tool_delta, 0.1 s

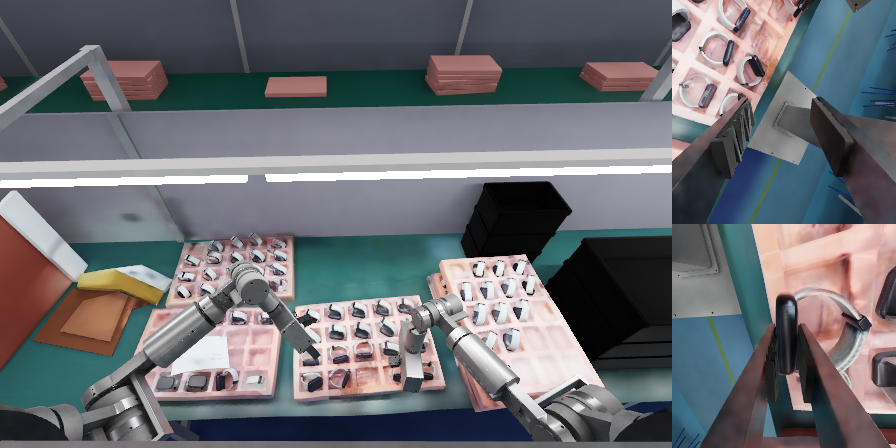R 201 1026 329, -1 99 -14, 9 14 99, 12. L -70 851 343, 48 85 -24, 48 -48 -74, 42. Base. Camera 1116, 0 73 69, 100 0 0

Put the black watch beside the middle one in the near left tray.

R507496468488505490488 L500500499500500496501 B500500500
